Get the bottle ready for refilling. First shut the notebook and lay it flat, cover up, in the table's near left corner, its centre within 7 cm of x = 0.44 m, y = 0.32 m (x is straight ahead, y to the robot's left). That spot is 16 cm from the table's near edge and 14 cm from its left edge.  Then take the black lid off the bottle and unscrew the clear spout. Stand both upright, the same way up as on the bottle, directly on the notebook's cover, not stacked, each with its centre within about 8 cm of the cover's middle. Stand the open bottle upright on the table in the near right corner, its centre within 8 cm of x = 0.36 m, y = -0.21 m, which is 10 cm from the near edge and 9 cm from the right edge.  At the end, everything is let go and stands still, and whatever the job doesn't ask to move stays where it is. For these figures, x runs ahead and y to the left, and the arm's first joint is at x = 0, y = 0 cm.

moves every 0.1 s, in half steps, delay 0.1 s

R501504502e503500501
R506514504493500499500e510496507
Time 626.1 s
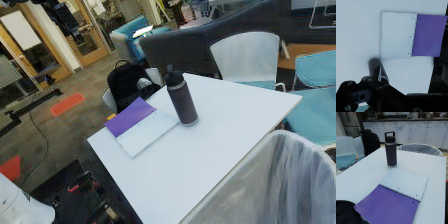C532 R424517400492597525440475576088e331458313

R512530508485498496500e522494514
R520550515476498491500e535490523
R528566527467496487500e549488535
R536578540459496479500e561486547
R542588553454492473500e571486562
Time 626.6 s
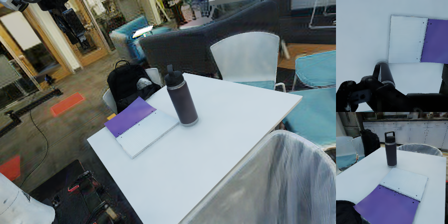C532 R426525400494599513437486577088e336457316

R545594568454488466500e575488576
R545598583454484462500e575492591
R542600600455478455500e576496606
R536600620457470450500e571504619
R524602641462464447500e563512632
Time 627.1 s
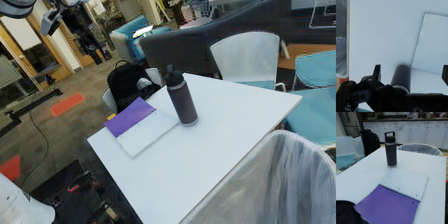C532 R432544411517597483430524568088e347455330

R505604663468456444500e552520641
R484610679475448446500e542530648
R457618692480440448500e528540650
R429626698486434451500e513550651
R401632696491430456500e495558650
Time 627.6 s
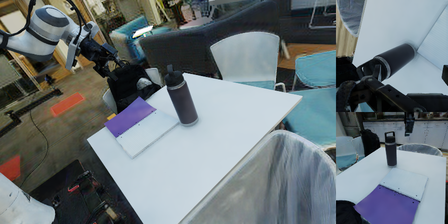C532 R427566440556580477428560534088e355459353

R375640688496426462500e479564644
R355646673499426470500e467570634
R337650653501424478500e456574624
R324652630501426484500e450576611
R319648604501430488500e444576599
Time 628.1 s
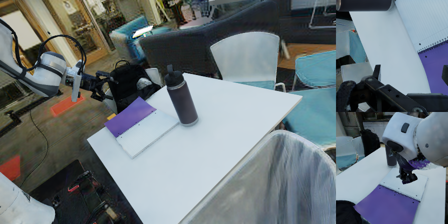C532 R399594470575565508435576496088e351470377

R321642579501436493500e444574583
R331632559499442498500e444570570
R349616541501448502500e449562557
R374596528499456503500e456552543
R404572520500466504500e466540531
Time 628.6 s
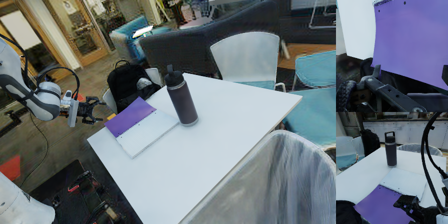C532 R366621480569563536445577469088e341482391

R435546517502478504500e479528521
R465522519503488503500e488516512
R482506517503494503500
R491500518503496503500
R490498516503496503500
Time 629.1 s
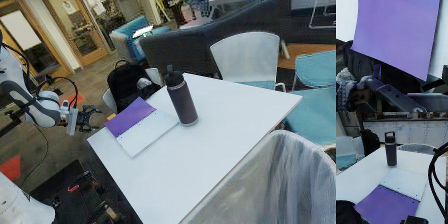C532 R357629480564564542448576462088e337487395

R492498515503496503500
R492498512
R493498510
R496500506
hold
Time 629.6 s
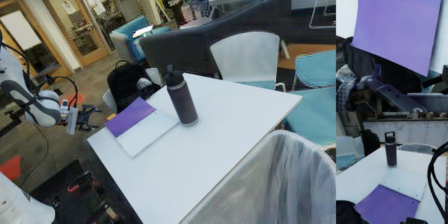C532 R355628482563565544448576462088e337487395

hold
hold
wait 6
R500508500
R505518502
R508526503
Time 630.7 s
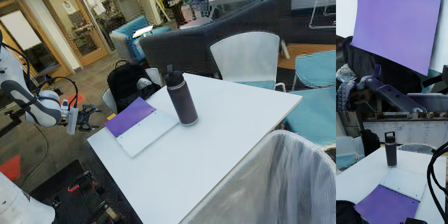C532 R355629482562565544448576462088e337487395

R511530504
R509528505
R508524507
R508518507
R508514507
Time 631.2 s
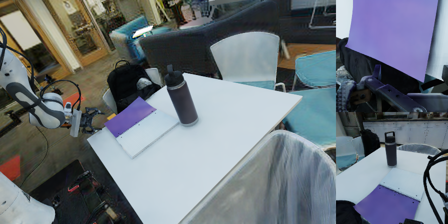C532 R357633482563564544448577462088e336491397

R508512507
R508510507
R514510511
R520510515
R525510517
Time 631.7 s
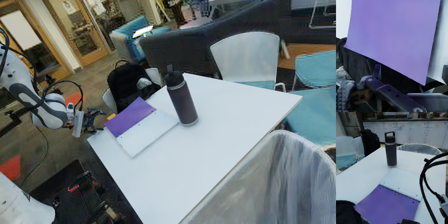C532 R358635484563564544448577462088e337492399

R528514518
R530516517
R529518515
R526522512
R525522511
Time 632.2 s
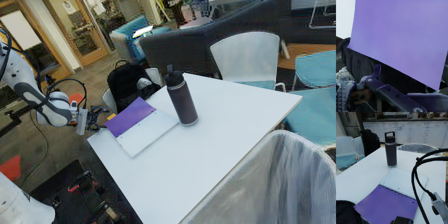C532 R363635488563563545449578463088e338494400

R525524511
R523526507
R520526504e517520514
R522528505
R519530502
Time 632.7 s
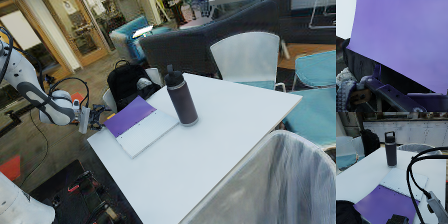C532 R365635490563563546448578464088e338495400

R515532500
R500500500500500500500
R500500500
hold
hold
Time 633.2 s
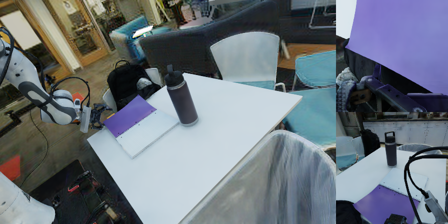C532 R366635491563563546449578464088e339495401

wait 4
R499486494
R498470492498502501500
R499442483497504503500
R499416474497506503500
R511400457507516510500
R520396442517526517500
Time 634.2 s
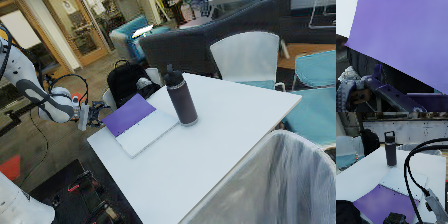C532 R365630492562563546446578467088e340492399

R527404430524532522500
R530414422528536527500
R530424418531538528500
R528428419531538530500
R527432417533538529500
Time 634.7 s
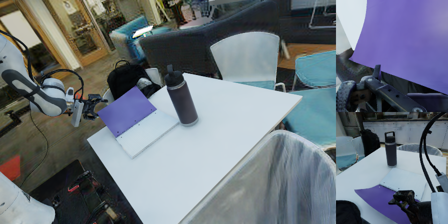C532 R370616485563563545432573492088e343480389

R528434419533536529500
R529436416535536528500
R531438415535536528500
R531442415528536531500
R531444415519536537500
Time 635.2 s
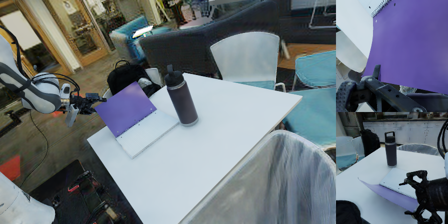C532 R375606474563564544423559524088e346471378

R530450418509536542500
R531454419501536546500
R529464420495534546500
R529472420493532547500
R532482421491530548500
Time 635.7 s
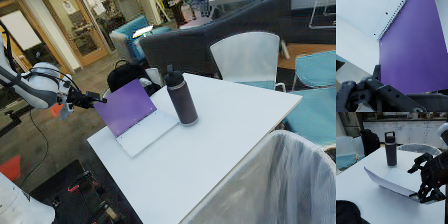C532 R381600463554577534419537545088e351464367

R533488423491528548500
R536492426493528547500
R536496430493526547500
R534498431493526547500
R532498432495526546500
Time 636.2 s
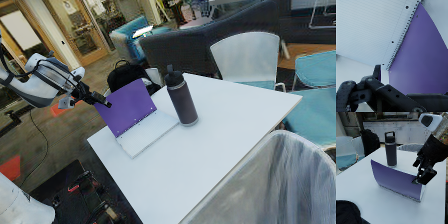C532 R389601452533592519423515562088e355461359

R526498433497526546500
R519498432497524546500
R514502430497524546500
R509504425495524546500
R513524432505518544500
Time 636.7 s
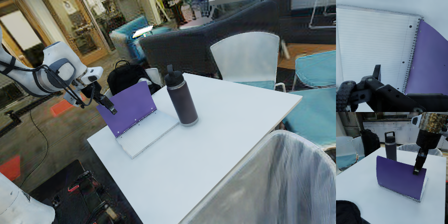C532 R396603441507599512435496576088e358460356

R519542445516512543500
R513538461516506530500
R518552463517500523500
R518562463520498519500
R524570462524496520500
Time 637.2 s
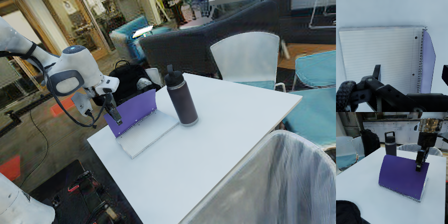C532 R400610432486597520445476580088e362461357

R524554471519498513500
R527560477512498508500
R524564480507496506500
R522574481505496502500
R526582475497498497500
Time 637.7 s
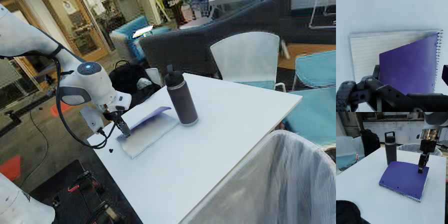C532 R404621424480594527447466577088e370466362

R531588468491498491500
R530574475490500489500
R546558470484500481500
R564542462479500474500
R555524470484500479500
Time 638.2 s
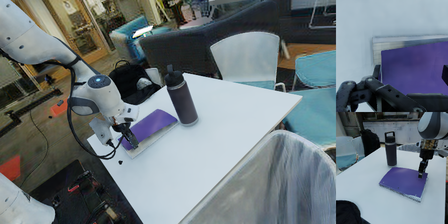C532 R409634418484596521445473579088e378473370

R562510500491502480500
R570502527497502479500
R585498545502504477500
R571500540501504479500
R574504541502504481500
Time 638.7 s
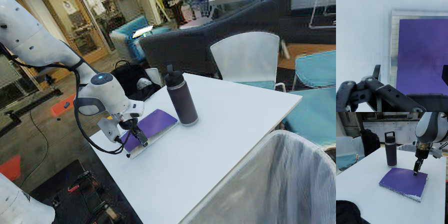C532 R421635420495598518442482579088e379476373

R571504540504502480500
R574504541504502480500
R568504537502502481500
R552506527502502486500
R542514520501500488500
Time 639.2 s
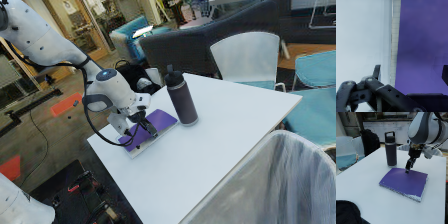C532 R432635428505598521441485580088e382480376

R534518517502500490500
R531520514502500490500
R527520512500500491500
R527518510500500491500
R524516509500498491500
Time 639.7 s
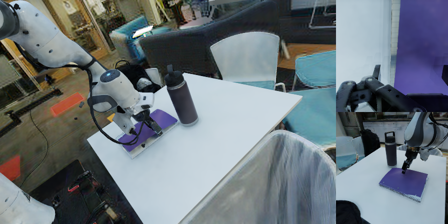C532 R436637432508597522441487580088e385483378

R522514510500498491500
R523514507501498493500
R520510504501498493500
R518508501499500494500
R514504498
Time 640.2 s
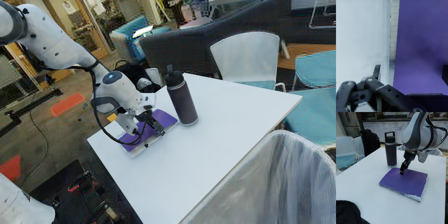C532 R438639434510597523441487580088e387486379

R511502495
R511500495
R510500493
R508502494
R505502496
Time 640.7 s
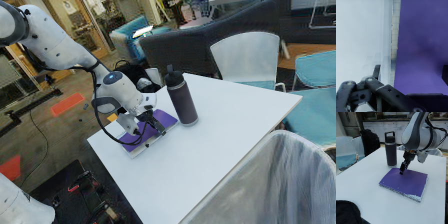C532 R439640434512597523441488580088e388487379

R503502497
hold
hold
hold
hold
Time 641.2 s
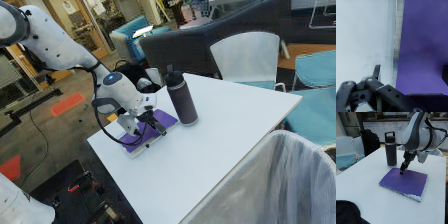C532 R440640433513597523441489580088e388487380

hold
hold
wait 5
R498506501
R501516502
R501524502
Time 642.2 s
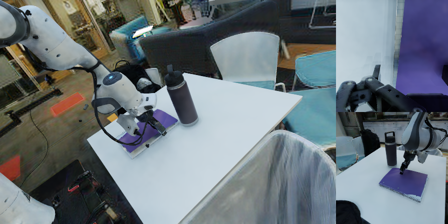C532 R440640433513597523441489580088e388487380

R502530504
R501526506
R502520508
R501518506
R500518504
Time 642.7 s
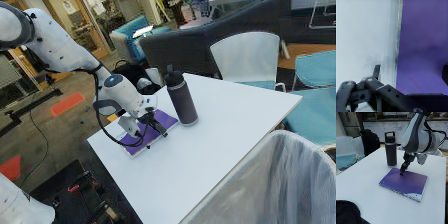C532 R440642433514597522441490580088e389489381

R487518510
R477520517
R458520528
R441520539
R419520549
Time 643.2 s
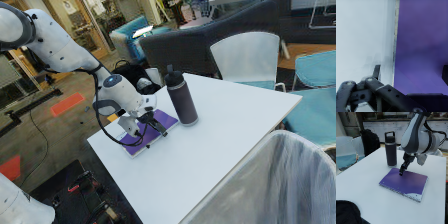C532 R440642435515596522440491580088e389490381

R401520557501500506500
R391520559501502506500
R387518557501502506500
R388520552501502506500
R392522548499504507500
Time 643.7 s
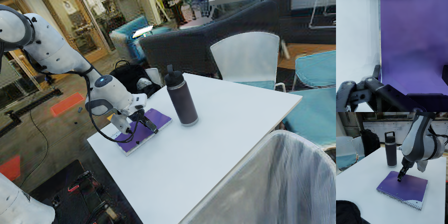C532 R427642445515596524439490579088e382490387

R393520545499504507500
R395522544499504507500
R402522541498504505500
R415524535498504505500
R428526531498504505500
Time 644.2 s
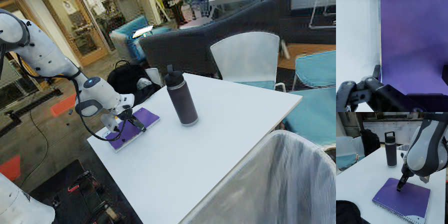C532 R411642455515596524439489579088e372491392

R448526520496504506500
R454526515497504508500
R455526512497502508500e477514517
R453528513498502510500
R453528513498502510500
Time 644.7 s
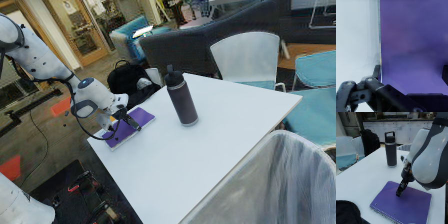C532 R405642459517596524439491579088e365491396

R454526510498502510500
R454526510496502511500
R454526510496502511500
R454524510496502511500
R457526507496502511500
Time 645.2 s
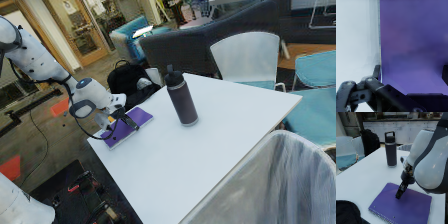C532 R402642461517595524439491579088e361492397

R464526503497502512500
R469526499497502512500
R472526497497502512500
R500500500500500500500
hold
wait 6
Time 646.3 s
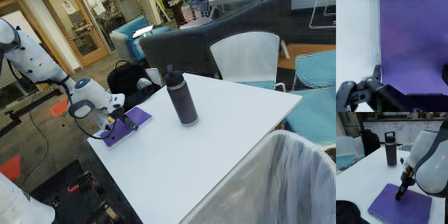C532 R401642462517595524439491579088e359492397

hold
hold
hold
hold
R502490495492500506500
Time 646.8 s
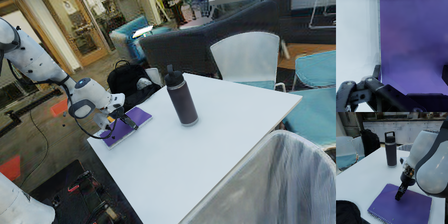C532 R401642462517595525439491578088e358492398

R503480492485498511500
R506458489473494519500
R507440486467490524500
R517410483466488527500
R525388482466484527500
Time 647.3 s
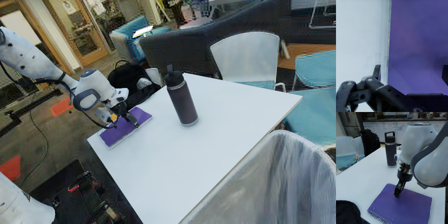C532 R403638461510599512436498577088e349489397

R538372478477480522495
R547362478487478515495
R546360476494474511492
R542358476499470512500e536424417
R540358477499468512494e537428414
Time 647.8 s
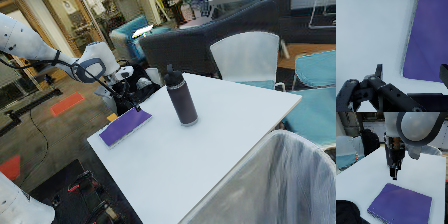C532 R416616458504600499428504569081e349480389

R542358476501466511500
R550358475501466513494
R554360475501464513500
R564366472501464511495
R571372473501462511500
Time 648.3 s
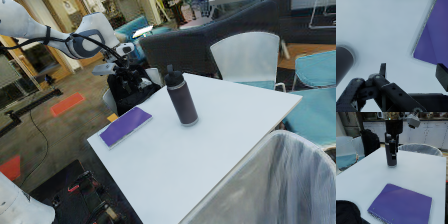C532 R428592454503600499417503555073e355470377

R581382471502462508500
R589390470502460508500
R588410470500462509500
R582428473500466509500
R577440475499468507500
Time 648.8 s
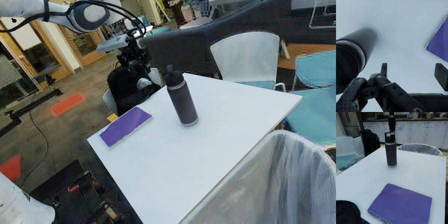C532 R446573448502600500408502538071e361468371

R550462488499474507500
R551474492498476505500
R558478493499474507500
R566478491501474506500e544526519
R556482496502478508500e542522514
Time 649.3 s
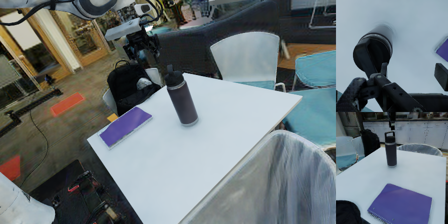C532 R459566442503600498404503527071e366469371

R548486500503480507495
R539488504504480509495
R531490505504480509500
R526490508504482509500
R520492510504484509500
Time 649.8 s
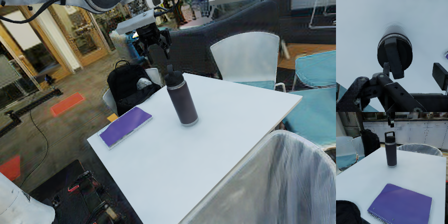C532 R470565439503600498402504520066e371472373

R517492512504486509500
R512492512504486509500
R510492513504486509500
R510492511505486511500
R510492511507488510500
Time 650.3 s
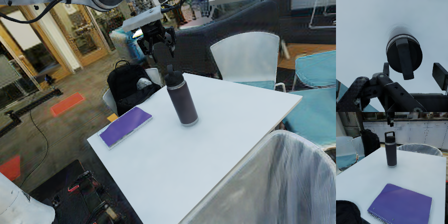C532 R475565438504600497401504516066e373474375

R504492514507488510500
R498492514507490510500
R492492517507490510500
R491492518507490510500
R490492516507490510500
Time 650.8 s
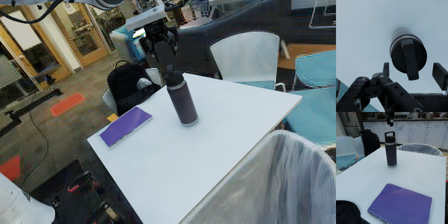C532 R477565437503600497401504515066e375475375

R490494516507492510500
R494494511505492506500
R497496508503494503500
R497498503
hold
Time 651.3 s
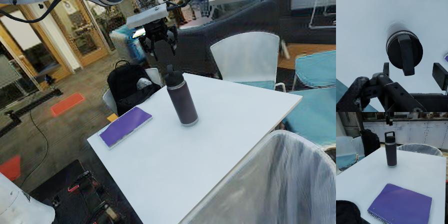C532 R476564439500600500401500511066e376476375

hold
hold
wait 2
R498516501500486500492
R497532503500472500492
R497548503500474500493
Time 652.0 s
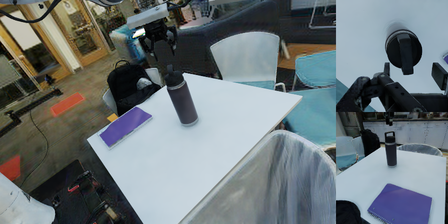C532 R475564439500600500400500507060e376476375

R501556502500482500500
R503554501501490497500
R505546502503494497500
R505538502
R505530502
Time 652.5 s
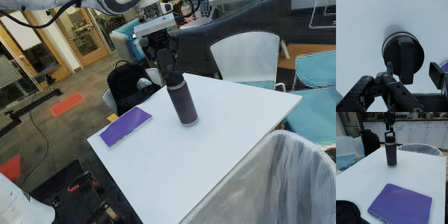C532 R474573440498600498400498497057e378478378

R505524502
R505524502
R505524502
R505522502
R504518500
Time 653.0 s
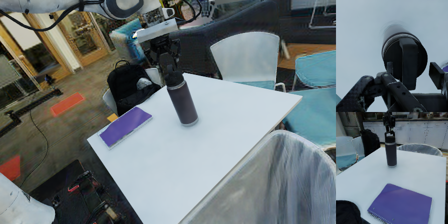C532 R475576440498600498400498496057e378479378

R503512501
R503508501
R503506503
R503504503
R503504501
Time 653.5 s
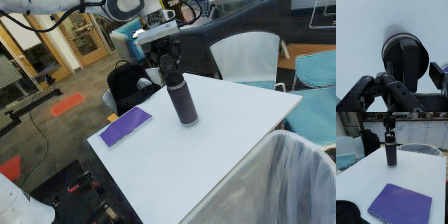C532 R475578440498600498400498496057e378480379

R502504499
hold
R496498500
R496494500
R494494501
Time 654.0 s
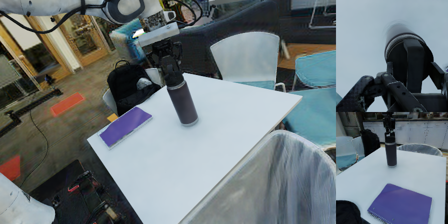C532 R476579440500600499400500496057e378479379

R496494500
R497496499
hold
hold
hold
